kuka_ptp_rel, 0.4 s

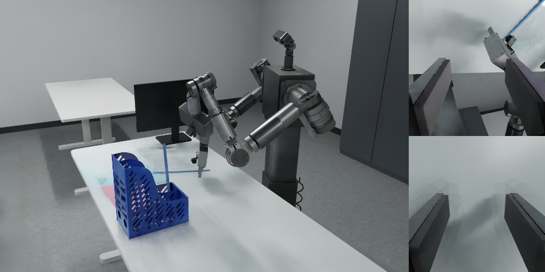R joints 148 -109 -129 -58 20 108 51, 439 10 32, 13 -1 -99, -10 -99 0, 34. L joints -146 -79 105 -100 -78 129 -103, 473 284 338, -12 -53 -84, 65 -69 34, 34. Camera 615 1835 913, -10 -93 -34, -99 11 0

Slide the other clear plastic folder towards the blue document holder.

R: PTP_REL {A1 1.75, A2 5.14, A3 11.50, A4 2.70, A5 -2.12, A6 4.00, A7 -17.73}
R: GRIP(33.3)
L: GRIP(34.3)
